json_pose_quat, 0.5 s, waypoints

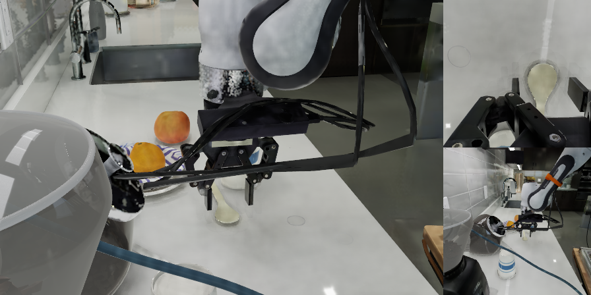R 467 -144 35, 1 -2 -100, 96 28 1, 60. Camera 450 498 413, 4 -91 -41, -100 -4 0
{"arm": {"position": [0.467, -0.144, 0.035], "rotation": [0.010, 0.602, 0.799, -0.004], "gripper": 0.060}}

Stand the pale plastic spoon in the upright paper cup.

{"arm": {"position": [0.469, -0.144, 0.012], "rotation": [0.010, 0.604, 0.797, -0.007]}}
